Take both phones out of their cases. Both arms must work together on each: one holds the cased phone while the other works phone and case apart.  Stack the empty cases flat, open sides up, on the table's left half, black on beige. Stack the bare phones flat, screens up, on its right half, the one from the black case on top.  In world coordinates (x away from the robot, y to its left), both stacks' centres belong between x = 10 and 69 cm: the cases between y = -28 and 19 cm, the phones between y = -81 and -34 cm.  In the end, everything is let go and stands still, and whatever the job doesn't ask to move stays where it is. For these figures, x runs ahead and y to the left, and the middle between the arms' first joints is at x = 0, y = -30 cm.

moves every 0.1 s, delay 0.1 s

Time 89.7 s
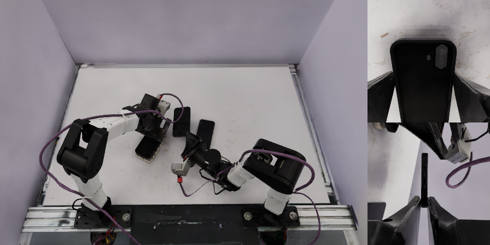C560 R501716363431520570481402509008 L469737375520591535589498455075

L499501497
L499501497
L499501498
L499501498
L499500498
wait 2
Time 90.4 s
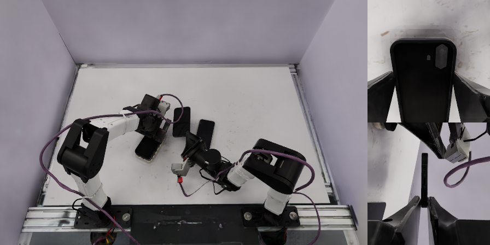C560 R501716363431520570481402509008 L468738374518592535589499455075

hold
L500500500500501500514
L500500500501501500511
L500499501501501499511
L500500501
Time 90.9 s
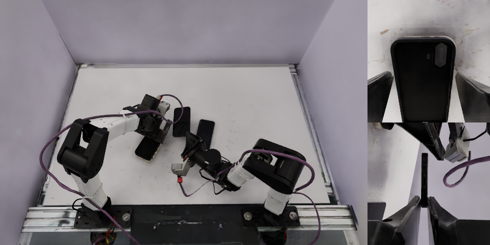C560 R501716363431520570481402509008 L468738374518592534590499455084

L501498502
L501498502
L501498503
L501495503
L502491504
L502480503
L502470504
L503456504501499499500
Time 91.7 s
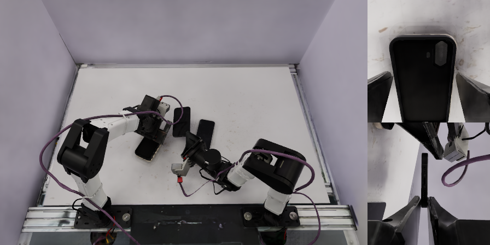C560 R501716363431520570481402509008 L468738373518593533589499455085

L504444505502497498500
L507439504503494496500
L507440501502490495500
L510444499500485493500
L514447499500481491500
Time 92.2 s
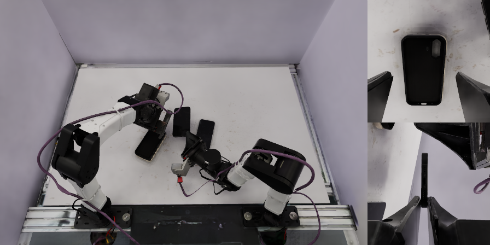C560 R501716363431520570481402509008 L470722376519591537591497458085

L524454501500478489500
L531460503501475488500
L527469504501479490500
L529477507502480490500
L527485509501481492500
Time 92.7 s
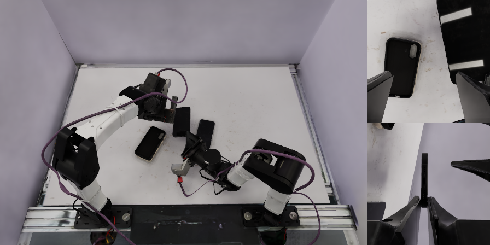C560 R501716363431520570481402509008 L479709378522588542596487476085

L528489511501481493500
L527492511501484493500
L522495510500485495500
L517496510501487496500
L515495511501488496500
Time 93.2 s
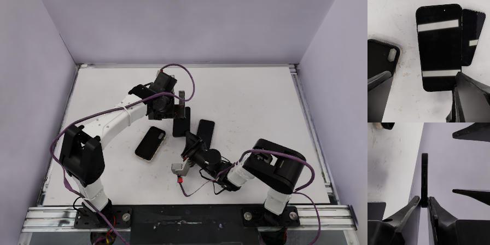C560 R501716363431520570481402509008 L489706379522586547597479492085

L513497508501490497500
L512496509501491497500
L510496509502493498500
L508498508501494499500
L506501507501495500500
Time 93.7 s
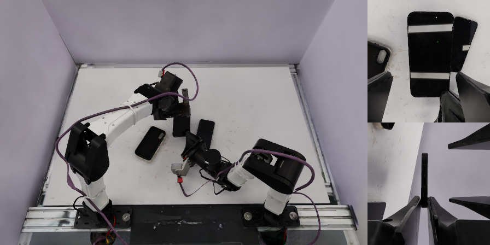C560 R501716363431520570481402509008 L493706381521585548597477500085

L506501507501496500500
L505499507501496500500
L504497507502497500500
L504495507502497500500
L503494506502497500500
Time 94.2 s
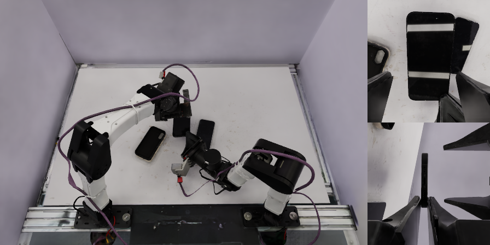C560 R501716363431520570481402509008 L494708381519586547597477502085

L503494506502497499500
L502496504
L500499502
hold
hold
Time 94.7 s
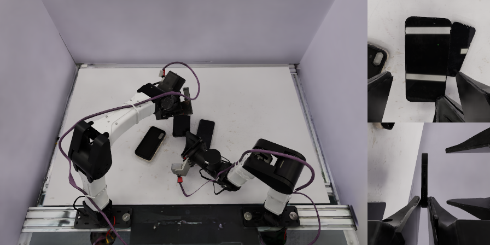C560 R501716363431520570481402509008 L494707382519585549597476504085

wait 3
L504504501500503500500
L507508503499505500500
L508514502498506501500
L509517501497506501500
L508513499498505500500
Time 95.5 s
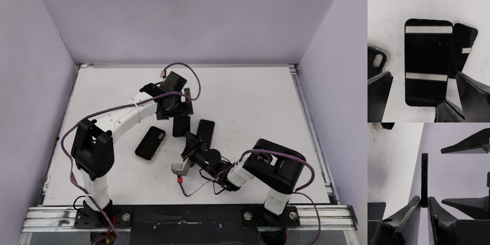C560 R501716363431520570481402509008 L495710383517586547598478504085

L508510499498505500500
L508507499499504499500
L507506500499504499500
L507507499499504499500
L507507499499504499500
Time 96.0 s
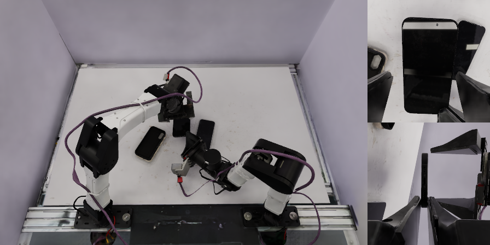C560 R501716363431520570481402509008 L496714383516588545598481503085

L507507499499504499500
L507507499499504499500
L506508499498504499500
L506505500499504499500
L505503500499504499500
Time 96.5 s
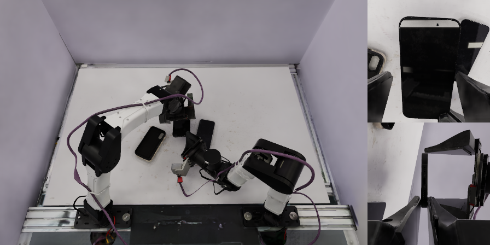C560 R501716363431520570481402509008 L496717382515589543598482503085

L505500500500503498500
L505498500500503498500
L505498499500503498500
L505498499500503498500
L504498499500503498500
L504498500500503498500
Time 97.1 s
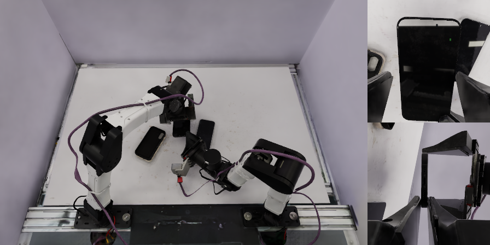C560 R501716363431520570481402509008 L497718382516589542598482502085

L503499500
hold
hold
hold
hold
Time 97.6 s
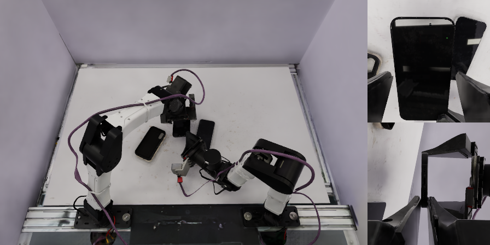C560 R501716363431520570481402509008 L498718382518589542598480499085

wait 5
L498500500500499500460
L498500500500499500460
L498500500500499501460
L500500499500499500460
L500500499500499500460
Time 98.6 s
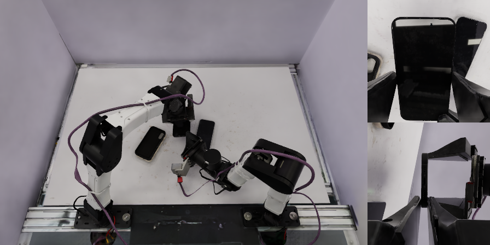C560 R501716363431520570481402509008 L498718382518589542598481499072

L499500500500499500460
R499500500500500500523
R499500500500500500523
R500500500500500500521
R500502501
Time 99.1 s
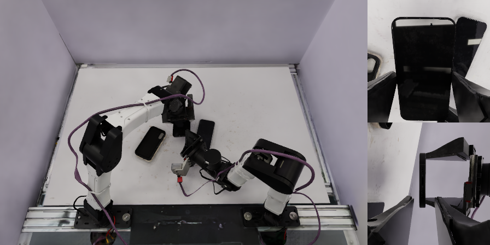C560 R501715363431519570481402508028 L498718382518589542598481499072

R500503501
R500503500
R500503500
R504502496
R507501492
R517499484
R528500478498501498500
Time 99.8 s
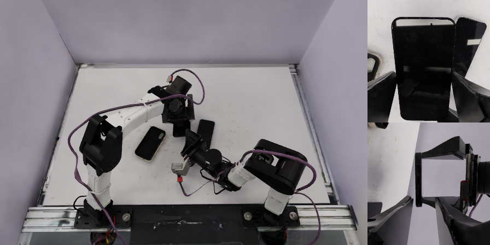C560 R502714362431517570483402507029 L498718382518589542598480500072

R537499478496503497515 L501506502501503503490
R541497481494506497515 L503511504502506505490
R538501487493507497511 L504513505503507506490
R542508490490509495518 L507520507504510508490
R545516493487510492517 L510525509505513510490
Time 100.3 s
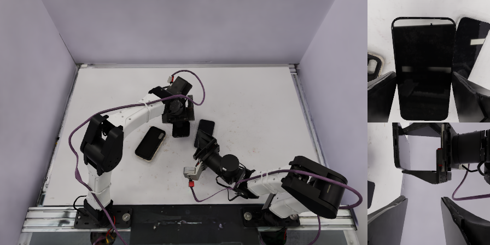C560 R512705356431513571487401505044 L498719383517589542598482498072

R548521494486511491513 L511526511506514510490
R547521494486511491518 L510523512506513510490
R542528494485510490517 L509517512506511508490
R536535494484508488512 L508511512506510506490
R531535495485507489500 L509506512506508505490
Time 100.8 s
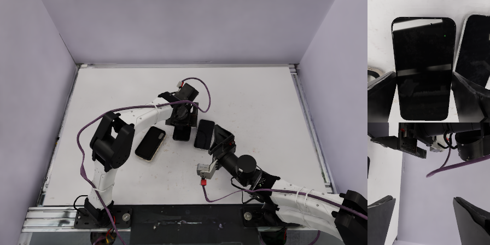C560 R528697353438514578490401510078 L500729383512590542599494485072

R526533496486506490500 L509504512505507504490
R519529497488505492500 L508503511505506503490
R515525497489504493507 L508500510504505502490
R513520497491503494507 L508498510504504501490
R512516498492503495505 L507497509504503501490
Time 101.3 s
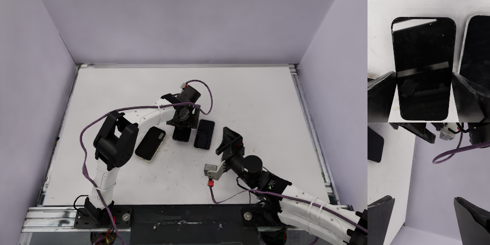C560 R535700352444523580486403518080 L500732384510590543598498480072

R512511499493503497500 L508498509504503501490
R510510499493503497500 L508498509504503500490
R508509499493502498500 L508498509504503500490
R504507499494501498500 L508498508504503500490
R502506499495501499500 L507498508503503500490
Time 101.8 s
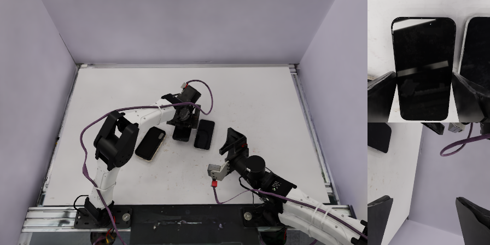C560 R540702352448528581484404522085 L500732385510589544598499479072

R500505499496501499500 L507498507503503501490
R500504500496501500500 L506498507503502501490
R500504501496501500500 L506498506502502500490
R500503501497501500500 L504498504
R500503500 L502498503
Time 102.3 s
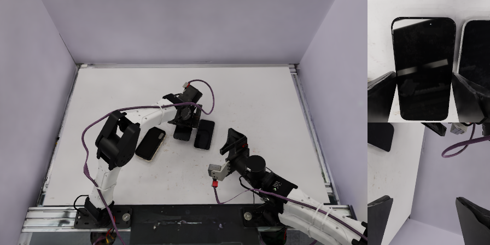C560 R540703351448529580483404524085 L502732386511589545597500477072

L501498502
R501502500
hold
hold
hold
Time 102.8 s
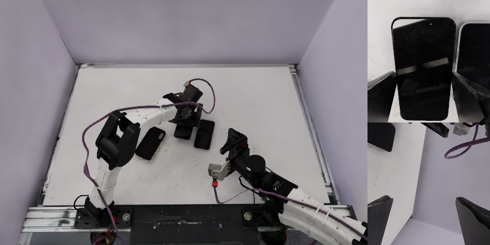C560 R540703351448530580484405525085 L502731387512588546597500476072

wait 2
L506502497
L513503495
L526505490500501499490
L536507484
L532506483
L529505485500499499490
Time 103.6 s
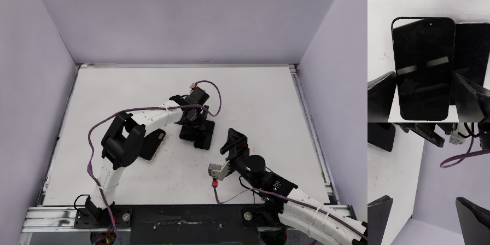C560 R540703351448530580484405526085 L508733386513588546596499474072

L522505488
L518504490
L515504492500497500490
L506503494499497501490
L505504492499498502490
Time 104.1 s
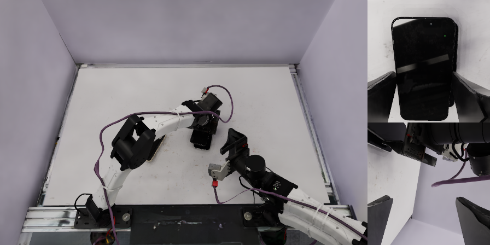C560 R540703351448530580484405526085 L521735381516587547596497472072

L505505494499498502490
L504506494499498502490
L503507494498498502490
L500508494498498502490
L499508496498498502490
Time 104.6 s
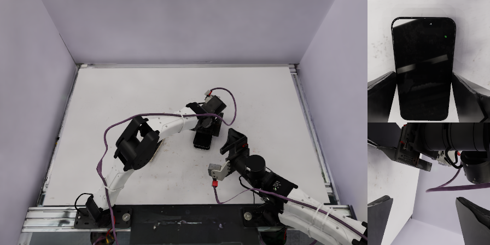C560 R540703351448530580484405526085 L524737380516587546596498471072

L497506496498498502490
L497506496498498502490
L497505496498498502490
L497504496499498502490
L497503496499498502490
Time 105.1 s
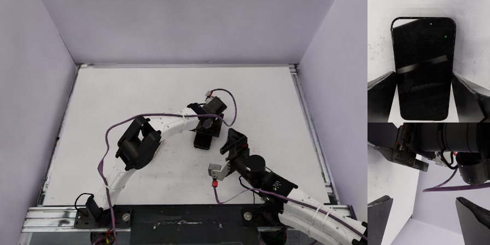C560 R540703351448530580484405526085 L524738380515588546596498472072

L496503495498498502490
L496503495498498502490
L496503495498498502490
L496503495499498502490
L496503496
L496503497
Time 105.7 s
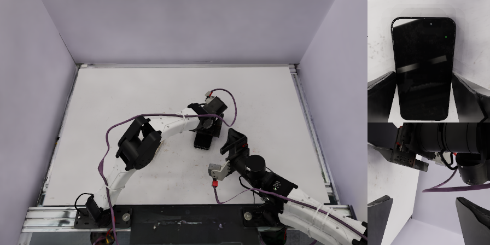C560 R540703351448530580484405526085 L524738380514588546596498473072

L497503497
L497503498
L497503498
L497503498
L497503498
L497503498
L497503498
L497503498
L497503498
L497503498
L498503498
L498502498
L498502498
L498502498
L498502499
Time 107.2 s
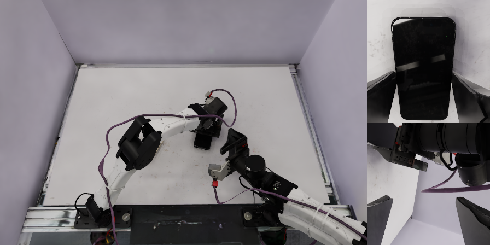C560 R540703351448530580484405525085 L524739379513588546597499474072

L499502499
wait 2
L499501499499500500515
L499501499499500500515
L499501499499500500514
L504498503
L507495505502500497500
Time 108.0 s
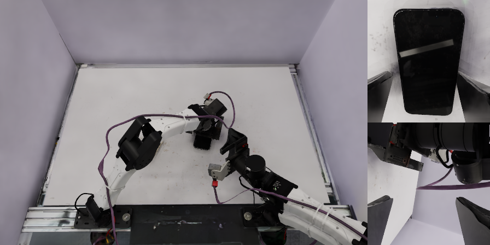C560 R540703351448530580484405525085 L521740378510589543597502474085

L508495506502501497500
L508495505502501497500
L508492506502500497500
L508488506502501497500
L508478506502501497500
L506471504
L502463500
L497458497500500499500
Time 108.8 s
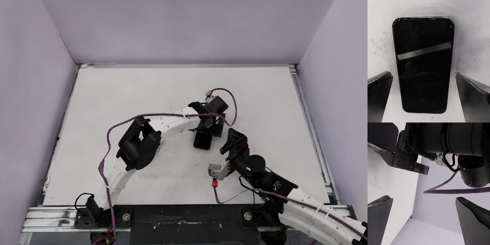C560 R540703351448530580484405525085 L524736380512588545597500474085

L489456493501499500500
L484451491503497499500
L475442488507495498500
L467435487510492497500
L456433484513489497500
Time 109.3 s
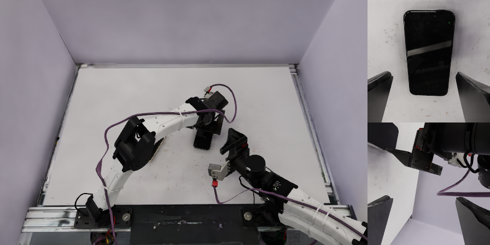C560 R540703351448530580484405525085 L520727377511589545597501475085

L451435485515486497500
L447439484516485497500
L448441486517484497500
L456450489516486497500
L465459492514488497500
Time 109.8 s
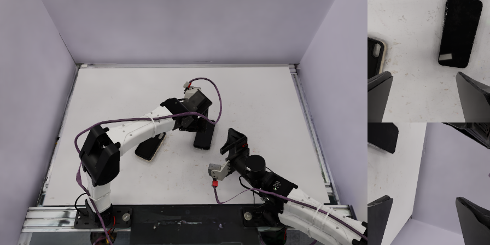C560 R540703351448530580484405525085 L503707370506581558599501488085

L477474496510491499500
L486486498506494500500
L491492499504496500500
L493493498503497500500
L493494498503497501500
